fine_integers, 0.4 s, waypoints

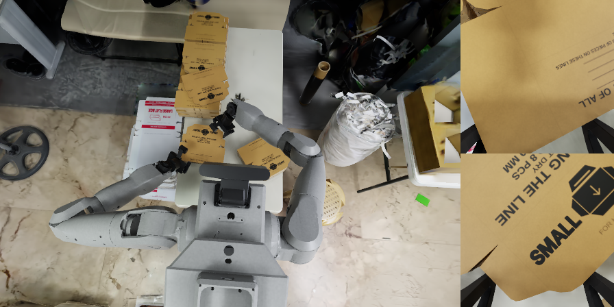R 556 91 85, -29 36 -89, 76 65 2, 79. L 373 277 77, 49 -25 -84, -48 -88 -1, 80. Camera -5 6 1470, 30 1 -95, 8 -100 1
55565,9052,8546,-11148,-24597,-3015,7871,37278,27710,7741,27989,-7226,8439,8050

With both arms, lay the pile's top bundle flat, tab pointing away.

53310,14163,6355,-9795,-24444,-3185,7640,39132,25840,7513,27331,-6233,9763,7906
